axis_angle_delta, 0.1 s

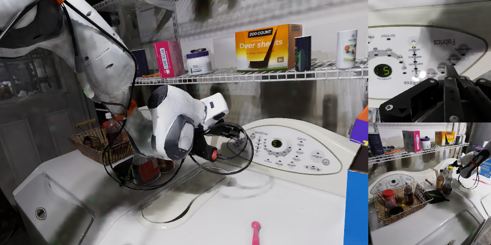R 778 8 122, 81 1 -59, 0 100 2, 0. Camera 200 -481 416, 58 76 -29, 76 -63 -13

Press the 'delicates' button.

position: 0.9 -0.5 -0.1; rotation: -0.46 -0.87 0.16 2.5; gripper: 0.0
